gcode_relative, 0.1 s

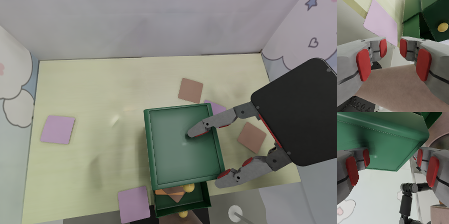R 274 -36 246, -26 61 -75, -94 -33 6, 106. L 68 147 31, 77 -39 -50, 13 -68 72, 34. Camera 285 102 629, 26 -14 -95, -11 -99 12

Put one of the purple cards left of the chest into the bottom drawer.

T1 G91 G1 X0.0 Y0.0 Z0.0 A0.0 B0.0 C0.0 S105.5
T2 G91 G1 X0.2 Y1.0 Z-4.9 A-5.8 B1.2 C1.9 S40.7
